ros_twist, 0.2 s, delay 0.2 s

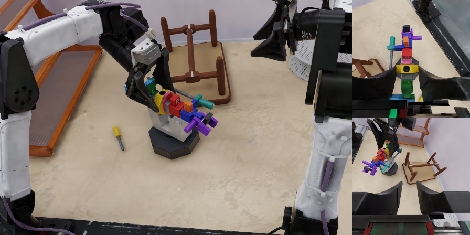R 383 -221 252, 20 96 -20, 96 -14 25, 42. L 293 -2 168, -43 -72 -54, -86 51 0, 60. Camera -250 -196 701, 65 21 -73, 14 -98 -16

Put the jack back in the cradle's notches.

right_twist: {linear: {x: 0.000, y: 0.000, z: 0.000}, angular: {x: 0.00, y: 0.00, z: 0.00}}
right_gripper: {position: 0.042}
left_twist: {linear: {x: -0.001, y: 0.001, z: -0.025}, angular: {x: -0.02, y: 0.00, z: 0.00}}
left_gripper: {position: 0.045}
